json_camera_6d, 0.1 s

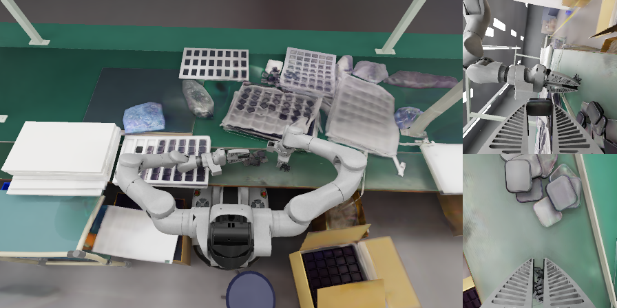R 276 62 1433, -2 47 88, 29 -84 45, 15. L 80 4 1313, 98 -14 11, -1 62 79, 42. Camera 1311, 1 -47 -88
{"right": {"position": [0.276, 0.062, 1.433], "rotation": [-0.956, -0.266, 0.125, 0.294, -0.842, 0.453], "gripper": 0.015}, "left": {"position": [0.080, 0.004, 1.313], "rotation": [0.177, 0.775, -0.606, -0.005, 0.617, 0.787], "gripper": 0.042}}

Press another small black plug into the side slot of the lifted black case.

{"right": {"position": [0.279, 0.067, 1.436], "rotation": [-0.948, -0.283, 0.147, 0.319, -0.832, 0.454], "gripper": 0.017}, "left": {"position": [0.080, 0.004, 1.313], "rotation": [0.177, 0.776, -0.605, -0.005, 0.616, 0.788], "gripper": 0.038}}
